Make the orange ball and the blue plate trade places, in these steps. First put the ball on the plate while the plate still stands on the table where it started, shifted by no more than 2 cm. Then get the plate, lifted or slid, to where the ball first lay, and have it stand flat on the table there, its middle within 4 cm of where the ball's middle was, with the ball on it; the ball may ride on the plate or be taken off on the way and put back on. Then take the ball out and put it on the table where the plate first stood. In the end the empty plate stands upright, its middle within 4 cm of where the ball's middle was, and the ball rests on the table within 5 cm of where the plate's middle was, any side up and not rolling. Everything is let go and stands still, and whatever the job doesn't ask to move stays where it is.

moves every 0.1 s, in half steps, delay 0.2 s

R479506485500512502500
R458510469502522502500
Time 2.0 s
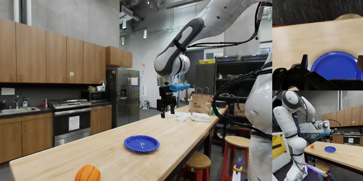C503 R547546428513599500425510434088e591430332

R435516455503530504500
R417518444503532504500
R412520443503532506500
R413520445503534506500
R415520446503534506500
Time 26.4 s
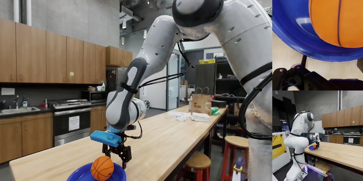C503 R479597393501600498415502552088e545447353

R466498470
R476482488
R486466502
R492430512
R498398513
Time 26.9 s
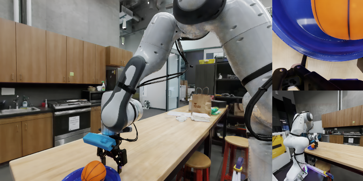C503 R475596388501600498415502552088e546445350

R488378490
R476370466
R465396441
R459428430
R460458436506500499500
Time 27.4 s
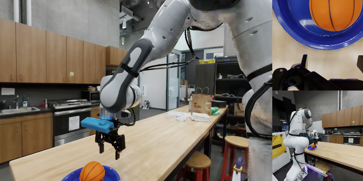C503 R472577385499600497415501553088e554439346

R467478451506500497500
R472488466506502497500
R474490478506502497500
R473488485506502499500
R472486489506502499500
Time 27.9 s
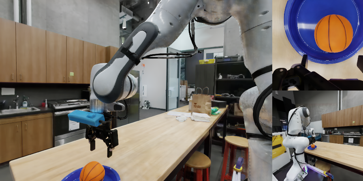C503 R467571373500600497415501552088e557437341

R472486491506500499500
R474488492506500499500
R474488492506502499500
R475490494506502499500
R475490496506502499500
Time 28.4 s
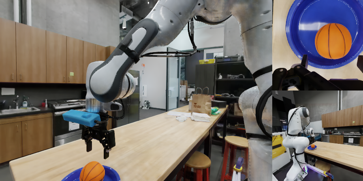C503 R465570369500600497415501552088e557436340

R478492500506500499500
R481492506506500499500
R483494507506502499500
R483494509506502499500
R483494509506502499500
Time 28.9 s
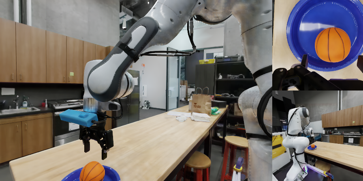C503 R464570368500600497415501552088e557436340

R483494509506500499500
R485496507
R489500504
R492504503
R497508505
R497508505
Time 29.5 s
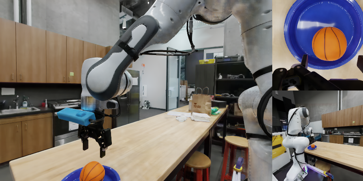C503 R462568368500600500415500552088e557437340

R499506504
R498502502
hold
hold
hold
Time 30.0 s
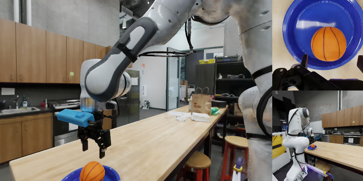C503 R462569369500600500415500553088e555438340

hold
R502526502
R502554502
R502576502
R500584502
R500578500
R498564500
R498548502
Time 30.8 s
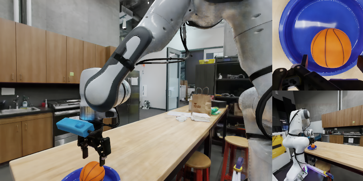C503 R462580369502600499415502552088e550440342

R498536502
R499528504
R497524505
R497522505
R497522505
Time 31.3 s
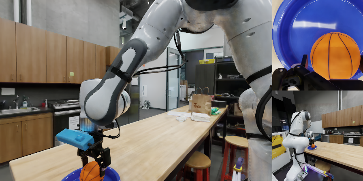C503 R462587369502600499415502552088e545443344

R497524505
R497520505
R497514507
R497508507
R497504507
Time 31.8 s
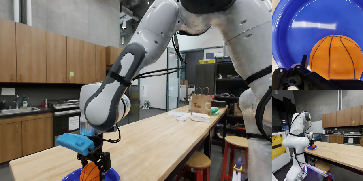C503 R463590368502600499414502552088e544445344

R497502507
R497502507
R499504504
R501504504
hold
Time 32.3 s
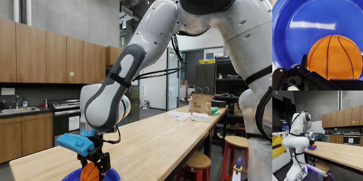C503 R462590369500600499415501552088e543445345

R504500497
R503500495
R503498495
R503498495
R502498498
hold
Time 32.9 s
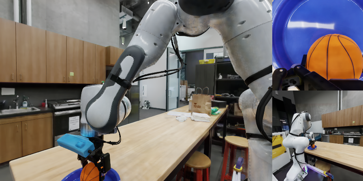C503 R462591369500600500415500552088e543445345

hold
hold
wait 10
R502500500500500500460
R500500500500500500460
R500498500500500500460
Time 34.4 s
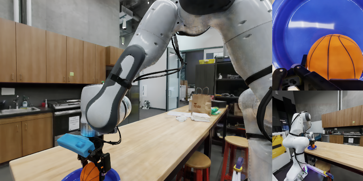C503 R462591369500600500415500552086e543445344

R500498500500500500460
R502476500500500500460
R502452502500500500460
R516420522500500498460
R532396541
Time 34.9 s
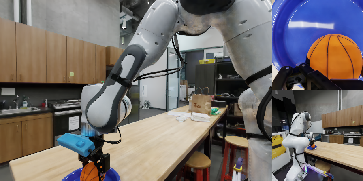C503 R462589369499600500415499552077e545444344

R547410561
R558434573
R565460578
R551482556
R546494555496496499490
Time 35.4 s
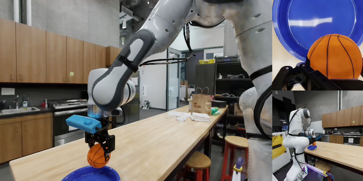C503 R468575381499600502416498554077e554438343

R545498557494496499490
R549498566494496499490
R538498554494496499490
R539496558494496501490
R541496560494496501490
